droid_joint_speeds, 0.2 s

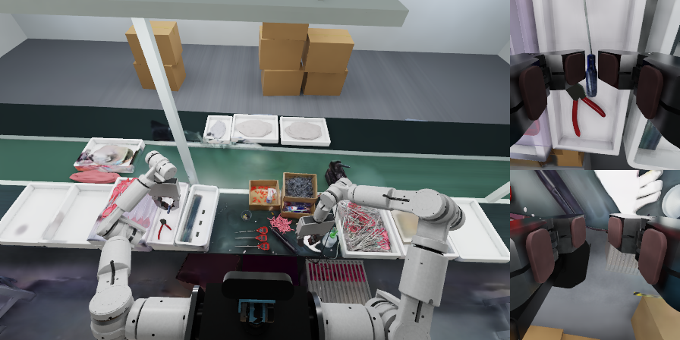R joints 28 73 120 90 -51 46 31, 409 -270 129, 0 0 -100, 14 -99 0, 37. L joints -148 -64 137 -84 -52 114 -40, 582 497 146, 1 10 -99, 0 -99 -10, 17. Camera -80 15 1358, 62 0 -78, 3 -100 2

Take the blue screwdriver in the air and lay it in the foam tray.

[0.00, 0.00, 0.00, 0.00, 0.00, 0.00, 0.00, 0.64, 0.23, 0.03, -0.07, 0.06, 0.17, -0.17, 0.14, 0.84]
